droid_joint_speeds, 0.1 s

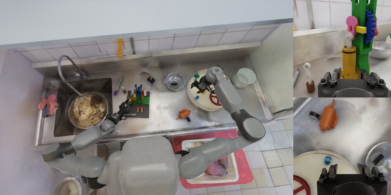R joints 55 19 -94 83 4 34 -76, 489 -443 186, 8 9 -99, 69 71 12, 55. L joints 26 -28 48 -115 -53 -5 -21, 475 57 132, 76 -59 -27, -62 -79 0, 43. Camera 75 -44 1285, 34 -2 -94, -10 -100 -2

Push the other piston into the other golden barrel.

[-0.18, 0.09, -0.09, -0.30, -0.74, -0.03, 0.48, 0.38, -0.01, -0.01, -0.01, 0.03, -0.02, 0.00, 0.02, 0.52]
